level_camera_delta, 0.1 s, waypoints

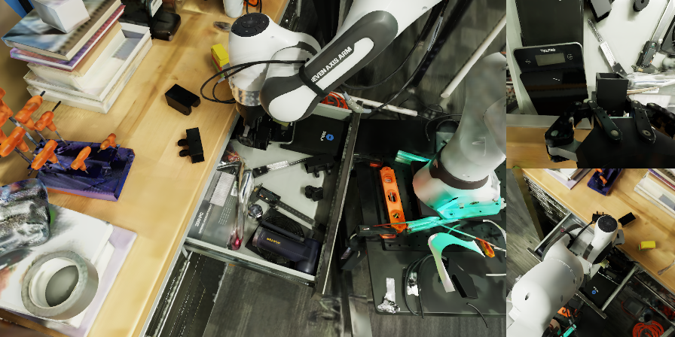R -2 735 536, 1 100 1, -28 1 -96, 45. Camera 1037, 0 86 51, 100 0 0

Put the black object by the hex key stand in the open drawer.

R505499499499499501460
